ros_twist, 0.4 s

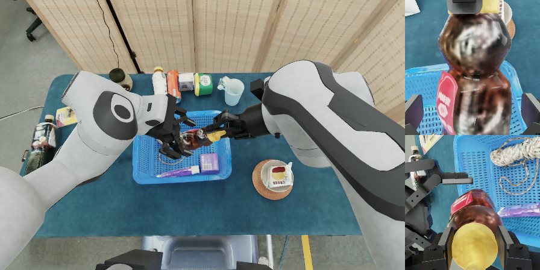R 456 -22 306, -2 75 -67, 1 -67 -75, 37. L 451 50 250, 2 -67 -74, -100 -3 0, 85. Camera 228 -14 834, 38 5 -92, 10 -99 -1

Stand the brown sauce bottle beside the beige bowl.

right_twist: {linear: {x: 0.000, y: 0.000, z: 0.003}, angular: {x: 0.00, y: 0.00, z: 0.00}}
right_gripper: {position: 0.000}
left_twist: {linear: {x: -0.001, y: 0.072, z: 0.080}, angular: {x: 0.00, y: 0.00, z: 0.00}}
left_gripper: {position: 0.085}
